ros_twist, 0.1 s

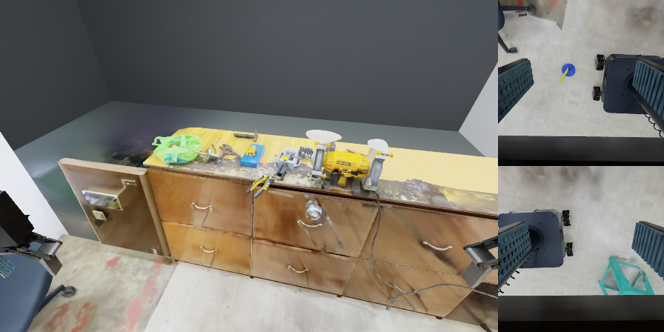R 322 -430 245, -2 2 -100, -5 -100 -2, 84. L 376 442 193, 1 0 -100, 4 -100 0, 84. Base. Camera 104 -1 653, 81 0 -58, 0 -100 0

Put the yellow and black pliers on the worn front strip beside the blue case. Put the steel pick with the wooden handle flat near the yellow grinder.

right_twist: {linear: {x: 0.000, y: 0.000, z: 0.000}, angular: {x: 0.00, y: 0.00, z: 0.00}}
right_gripper: {position: 0.084}
left_twist: {linear: {x: 0.000, y: 0.000, z: 0.000}, angular: {x: 0.00, y: 0.00, z: 0.00}}
left_gripper: {position: 0.084}
cmd_vel: {linear: {x: 0.048, y: 0.018}, angular: {z: -0.02}}
